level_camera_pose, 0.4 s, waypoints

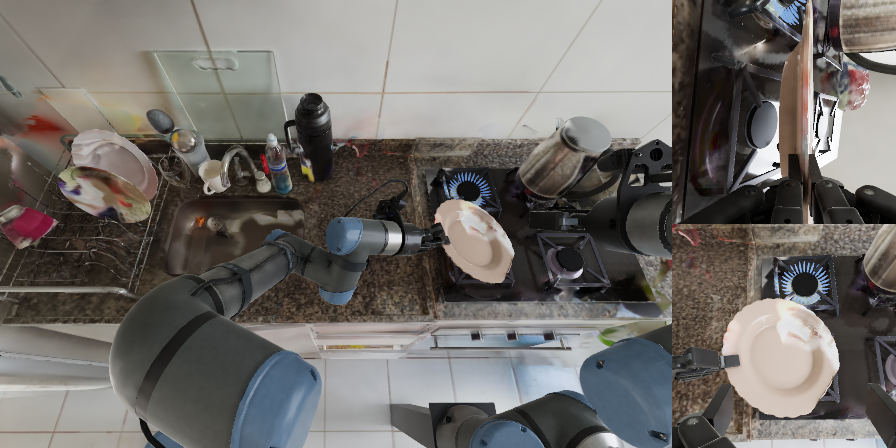R 376 491 258, -1 87 50, 100 1 -1, 88. L 267 735 325, 85 50 18, 49 -87 11, 6. Camera 915, 0 89 45, 100 0 0
R594623315499587550600501499088 L567684331585550518549413511006

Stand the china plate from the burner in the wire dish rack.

L539666336569567526569428503000
